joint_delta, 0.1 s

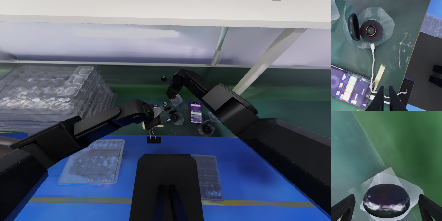R joints -47 5 48 -52 -33 28 75, 642 -24 60, 10 14 -98, 86 -50 1, 77. L joints 27 -36 -59 118 43 -7 -71, 406 57 132, 16 -43 -89, -94 -34 -1, 6. Torso joints 40. Base. Camera 218 26 569, 49 0 -87, 1 -100 1

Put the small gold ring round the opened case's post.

R500500500500500500500503 L500500500500500500500501 B500500500
